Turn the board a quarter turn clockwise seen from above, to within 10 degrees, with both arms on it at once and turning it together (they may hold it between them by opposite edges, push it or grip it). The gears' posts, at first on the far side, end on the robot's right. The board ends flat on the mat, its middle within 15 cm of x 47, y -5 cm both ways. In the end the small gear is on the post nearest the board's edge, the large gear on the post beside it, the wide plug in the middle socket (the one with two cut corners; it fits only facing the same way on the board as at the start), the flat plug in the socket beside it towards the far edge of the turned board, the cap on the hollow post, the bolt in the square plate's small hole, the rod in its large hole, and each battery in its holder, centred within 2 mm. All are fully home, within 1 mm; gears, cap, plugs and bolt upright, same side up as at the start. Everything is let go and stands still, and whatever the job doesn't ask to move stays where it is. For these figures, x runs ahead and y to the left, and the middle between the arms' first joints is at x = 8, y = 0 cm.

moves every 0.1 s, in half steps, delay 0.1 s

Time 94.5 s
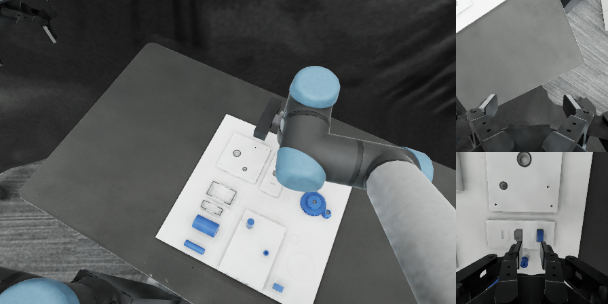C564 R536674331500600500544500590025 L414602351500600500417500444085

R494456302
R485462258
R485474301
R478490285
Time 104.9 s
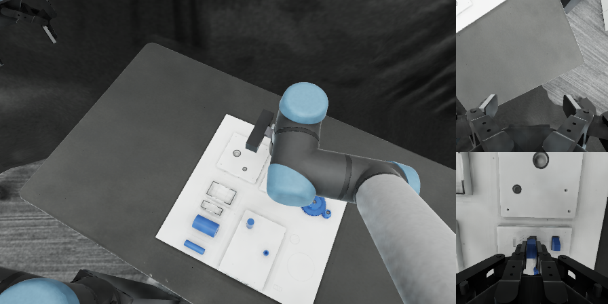C564 R532680329500600501544500590011 L414602351500600500417500444085

R500508500
R500508500
R500508500
R500508500
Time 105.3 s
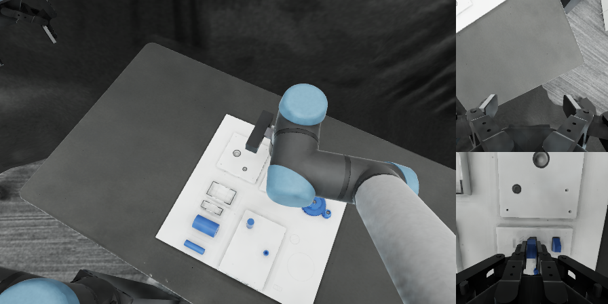C564 R532681329500600501544500590011 L414602351500600500417500444085

R500508500
R500506500
R500506500
R500506500
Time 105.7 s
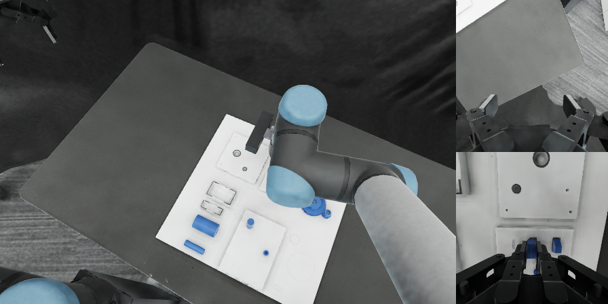C564 R532681329500600501544500590011 L414602351500600500417500444085

R500506500
R500508500
R500506500
R500506500
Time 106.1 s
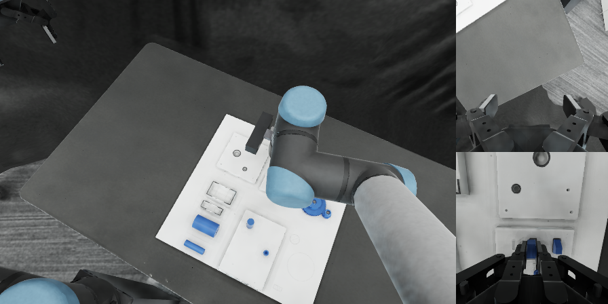C564 R532682329500600501544500590011 L414602351500600500417500444085

R500506500
R500504500
hold
hold
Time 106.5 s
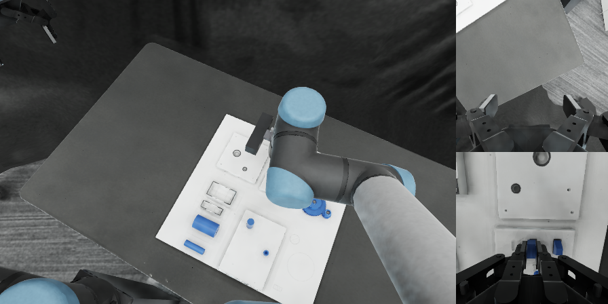C564 R532683329500600501544500590011 L414602351500600500417500444085

hold
hold
R500500500500502500516
R500500500500502500516
R500500500500500500516
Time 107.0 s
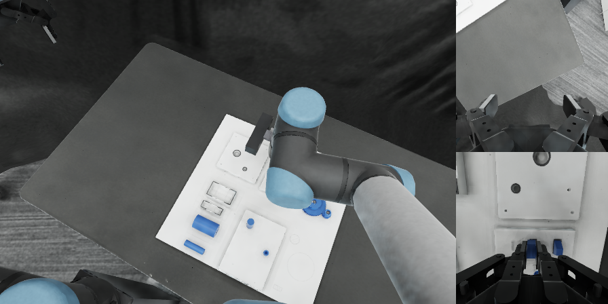C564 R532683329500600501544500590011 L414602351500600500417500444085

R500500500500500500516
R500500500500500500510
hold
hold
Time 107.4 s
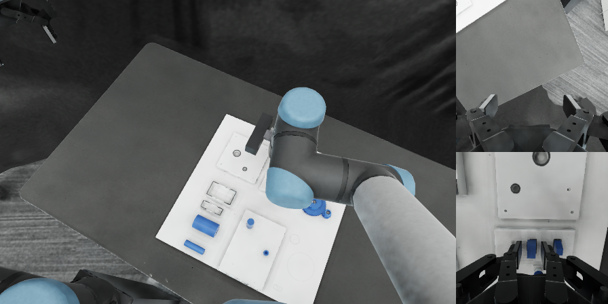C564 R532683328500600500544500590027 L414602351500600500417500444085

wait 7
R500494500
R500488500
R500476500
R501466502
R494450491
R488440481
R480430465
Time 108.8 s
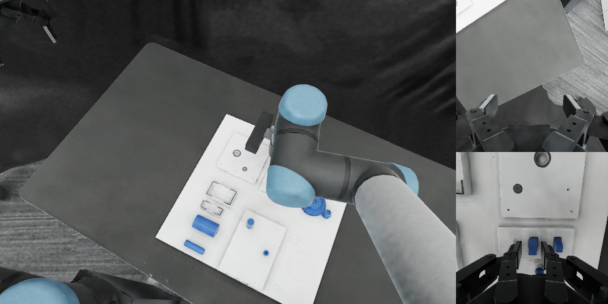C564 R532680328500600500544500590027 L414602351500600500417500444085

R473426453
R477442460
R484458470
R491474482
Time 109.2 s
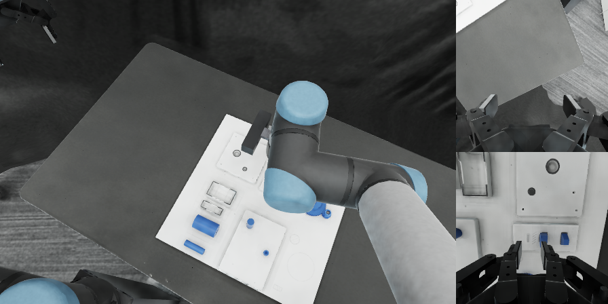C564 R529672323500600500544500590027 L414602351500600500417500444085

R494484491
R499492496
hold
hold
